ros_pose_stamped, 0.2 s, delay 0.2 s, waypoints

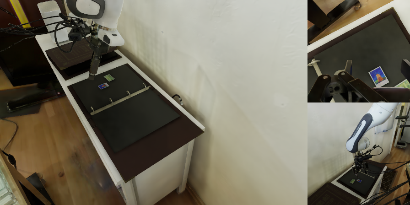R 480 75 94, -37 20 -91, 62 78 -8, 80. Camera 182 -589 570, 50 52 -69, 70 -72 -3
pose: {position: {x: 0.4803, y: 0.0754, z: 0.0944}, orientation: {x: -0.329, y: -0.920, z: -0.031, w: 0.212}}
gripper: {position: 0.0804}

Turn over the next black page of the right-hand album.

pose: {position: {x: 0.4920, y: 0.1354, z: 0.0621}, orientation: {x: -0.343, y: -0.909, z: 0.000, w: 0.238}}
gripper: {position: 0.0798}
